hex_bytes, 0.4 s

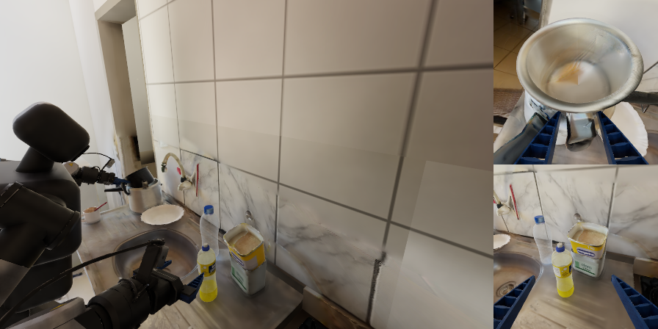R -163 444 499, 38 27 89, 92 3 -40, 101. L -700 509 1268, 73 41 54, 68 -43 -59, 47. Camera 698, 0 30 95, 100 0 0

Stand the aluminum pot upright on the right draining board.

80080080080080080000080880580D80C802811FFF
